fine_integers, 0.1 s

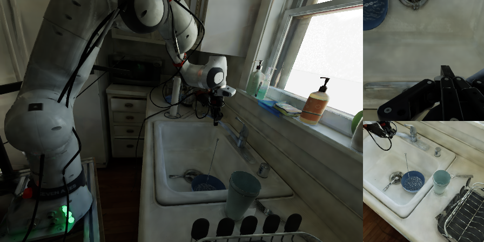R 679 115 127, 19 -7 -98, 30 95 -1, 0. Camera 96 -463 490, 48 77 -42, 87 -48 12
67911,11536,12726,4519,29111,-536,0

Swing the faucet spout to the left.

70033,11716,13347,4511,29008,-457,0
